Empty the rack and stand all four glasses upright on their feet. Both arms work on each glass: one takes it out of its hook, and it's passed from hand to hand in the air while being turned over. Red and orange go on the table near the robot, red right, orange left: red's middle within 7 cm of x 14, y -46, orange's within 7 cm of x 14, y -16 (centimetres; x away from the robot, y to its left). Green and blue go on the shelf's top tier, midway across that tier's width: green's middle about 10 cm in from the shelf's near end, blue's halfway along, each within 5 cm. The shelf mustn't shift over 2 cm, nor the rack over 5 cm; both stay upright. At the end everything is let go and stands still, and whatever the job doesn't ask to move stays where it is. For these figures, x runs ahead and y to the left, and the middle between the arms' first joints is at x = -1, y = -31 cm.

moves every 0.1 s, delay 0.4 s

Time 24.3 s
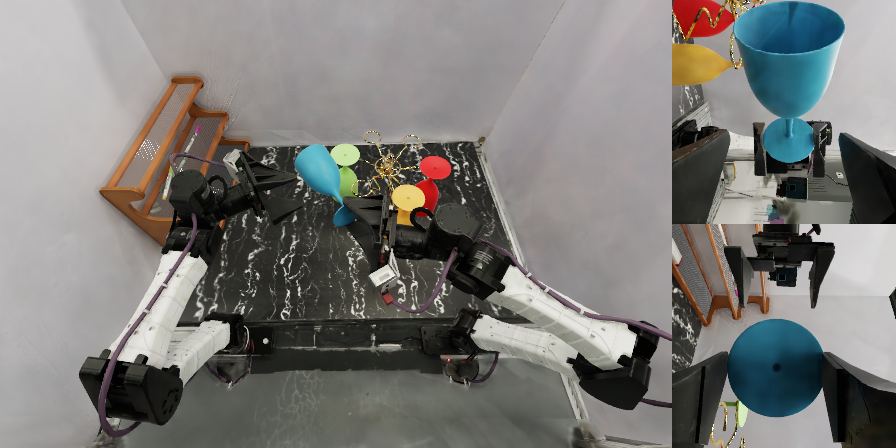C559 R502613328402502518498400501075 L478613346588500548500400501088

hold
hold
hold
L505500503
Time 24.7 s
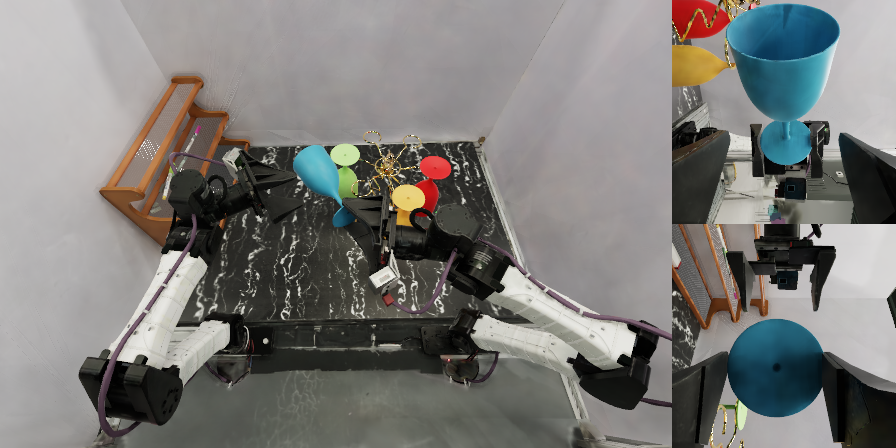C559 R501613328401501517499400500075 L478612346588499548499400500088

L511499506499499500500
L520498511498498500500
L527496515499497499500
L526495517499496499500
L523497519500496500500
L517496517501496500500
L514495515502497500500
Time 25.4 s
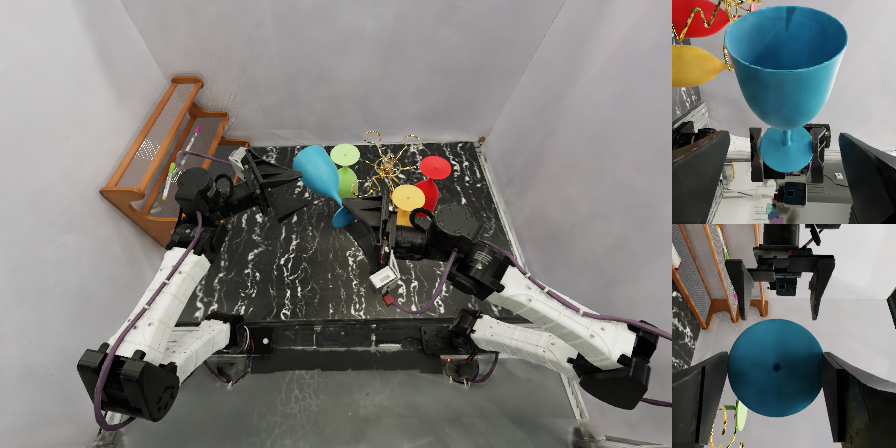C559 R501613328401501517499400500075 L485612348588501547499400502088

L512495511502498499500
L511495509502498499500
L507495506
L504494503
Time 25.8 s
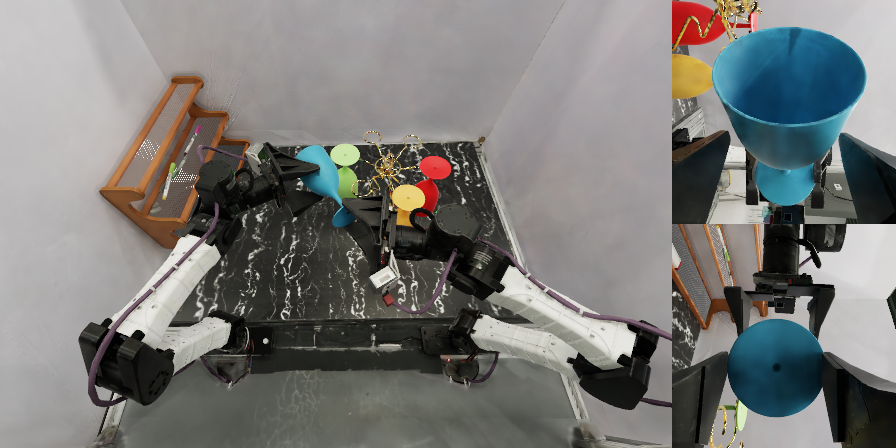C559 R501613328401501517499400500075 L490613352587502549500400504088

L501494501502499500469
L501494501502500500469
L501496500502500500478
L501497500501500500480
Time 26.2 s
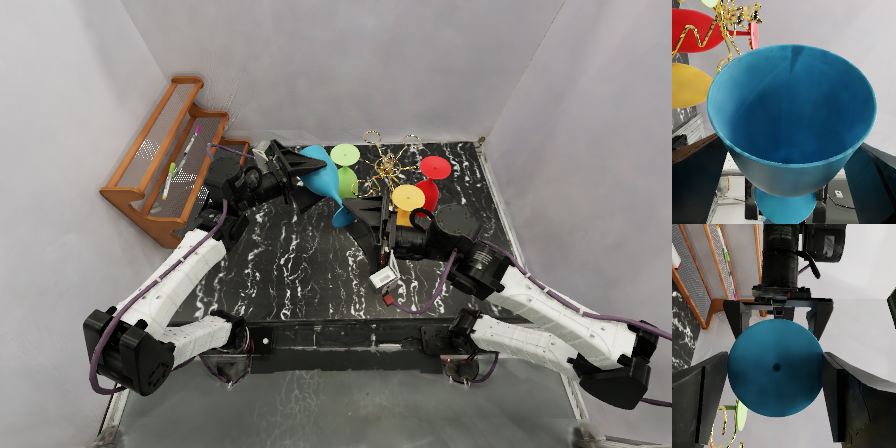C559 R501613328401501517499400500075 L493613355587502550500400504088

L501497500501500500480
L501497500501500500480
L501497500
hold
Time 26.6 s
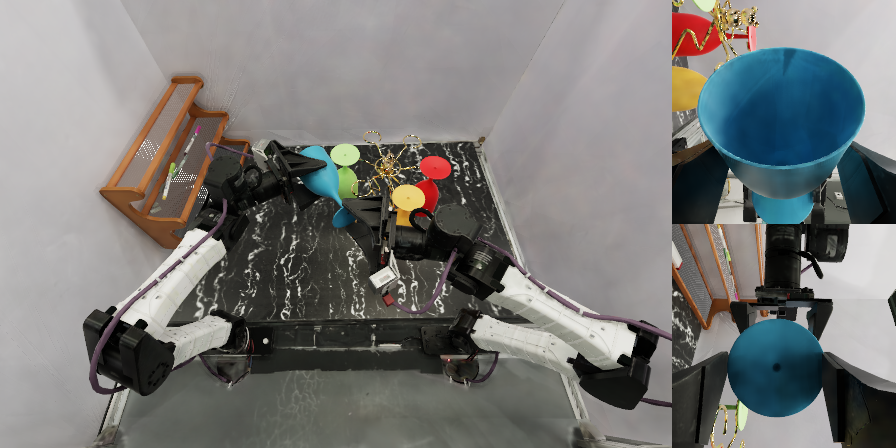C559 R501613328401501517499400500075 L493612355586501551499400503079

R500499500500500501515
R500499500500500501515
R500499500500500501513
hold
R500503500
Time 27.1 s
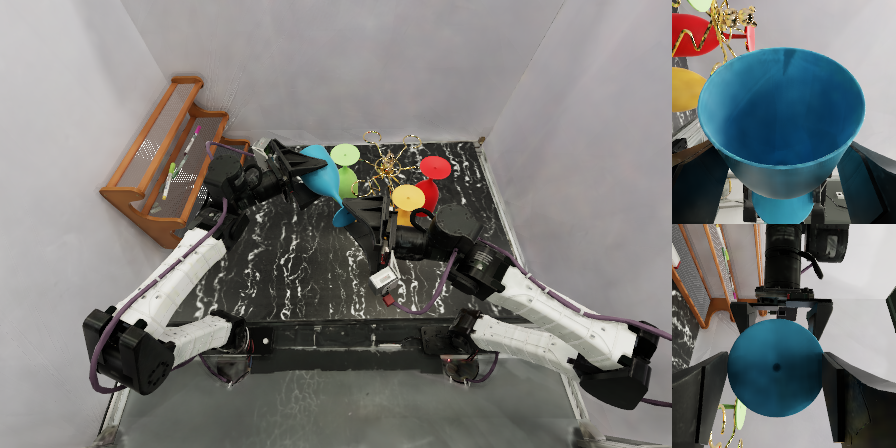C559 R502613328401501517499400500075 L493612355586501550500400502079

R500504500
R500504500
R506504499
R513504498
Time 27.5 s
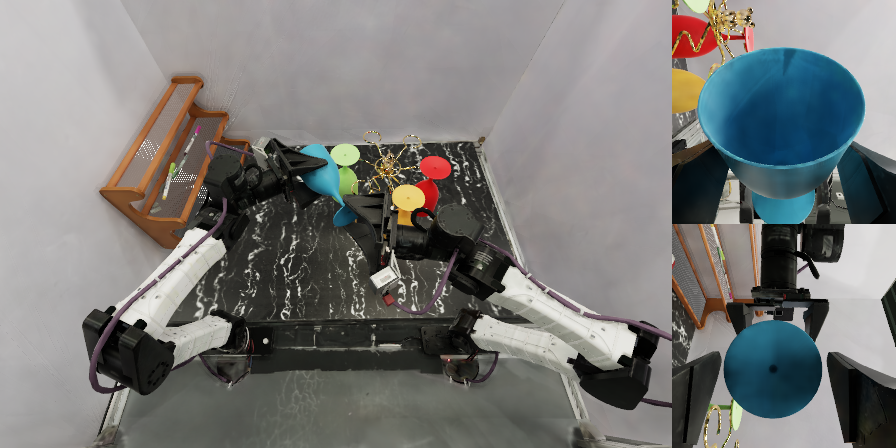C559 R502612327401500517500400499088 L493611355586501551499400502079

R523504496498500499500 L494502497
R531505495497501499500 L487502495500500501490
R535511495492503498500 L477501497501498503490
R536517494489504498500 L467502498502496505490
R529523494484506499500 L460503505504493510490
R522531498479508499500 L458504510505492513490
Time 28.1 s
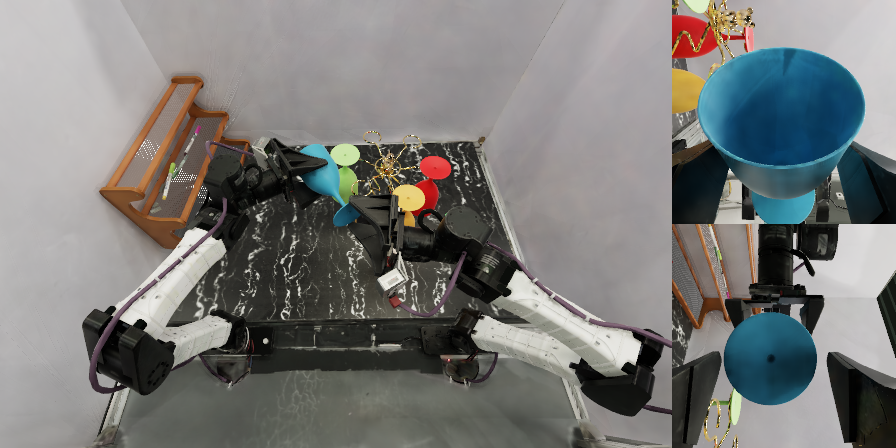C559 R507610326402497518502400497088 L493611355586500551499400502079

R513530500481507498500 L469504508504494512490
R510527503480509499500 L470502511505494514490
R508526505480511501500 L470504514504494515490
R507525505481512501500 L470504516504493515490
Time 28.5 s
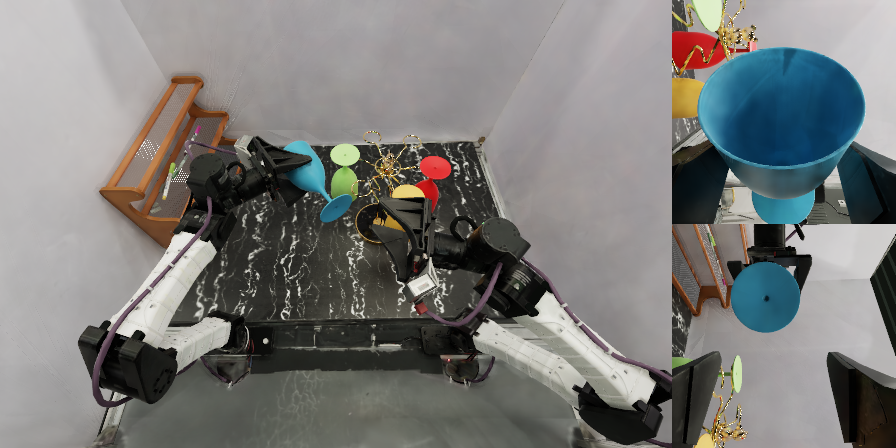C559 R518611323403495523506400504088 L482610358581503558504400500079

R509526507481514502500 L467505521504492516490
R510524510480515502500 L466508521503491517490
R511522511482515502500 L468507520502492516490
R511522511482516502500 L465506521503491517490
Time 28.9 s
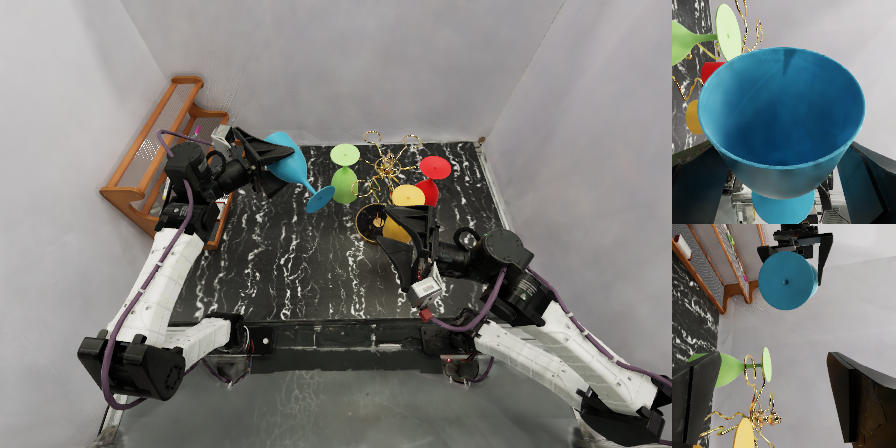C559 R520616322404497528509402519088 L472607363574507567515401494079

R511523510482516503500 L464506522503490517490
R510522509483515503500 L465506521503490516490
R512523510482516503500 L462505522503489517490
R512522510482517504500 L461504523503489518490
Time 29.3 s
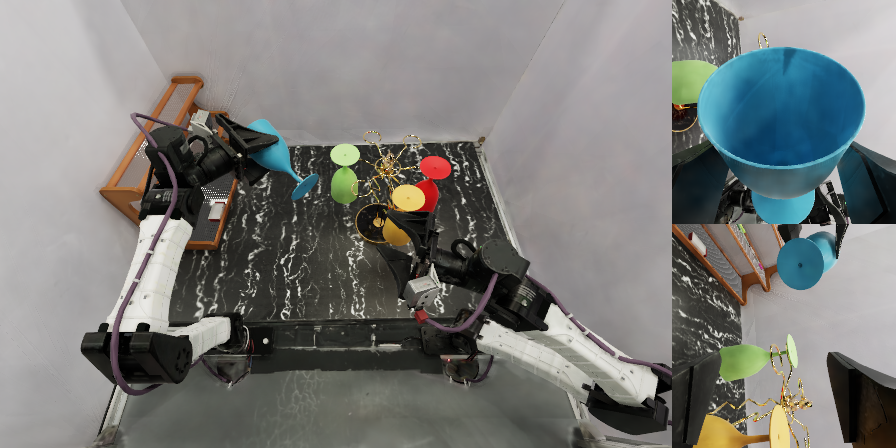C559 R521620323407498537515407532088 L463606370567514573529404492079

R512520509484516504500 L463503521503490517490
R512521508484516504500 L461503522503489517490
R513521509483517504500 L460504522502489518490
R513520509485516504500 L462503521502490517490
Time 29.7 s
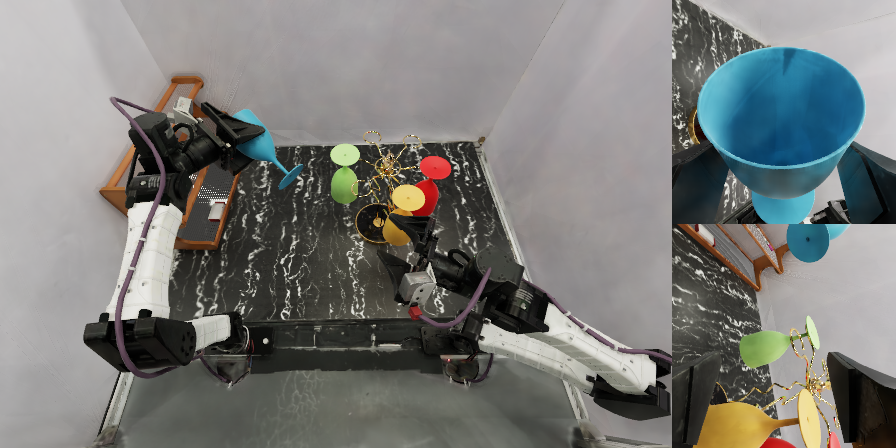C559 R522625323411500546523413545088 L453605377556519581542410492079

R513521508484517504500 L459502522502489517490
R513522508484517504500 L458504522502489518490
R512520507485516504500 L460503520502489517490
R512522507485517504500 L458502521502489518490
